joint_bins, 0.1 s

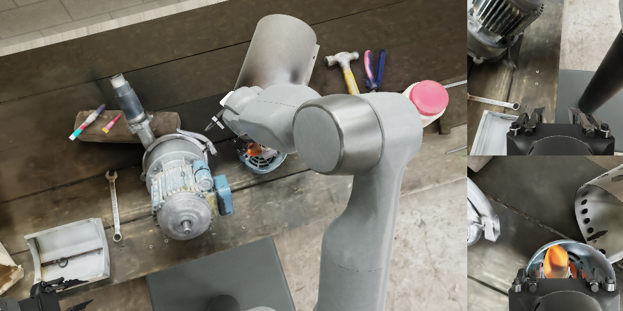R joints 66 77 -141 98 145 -32 0, 465 -227 47, 3 -6 -100, 48 -88 7, 48. L joints 61 60 3 -139 -64 -17 33, 209 232 195, 4 -49 -87, -100 -9 0, 40. Camera 186 -95 1073, 25 -7 -97, -29 -96 0

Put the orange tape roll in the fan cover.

128 128 128 128 128 128 128 159 128 128 128 128 128 128 128 115
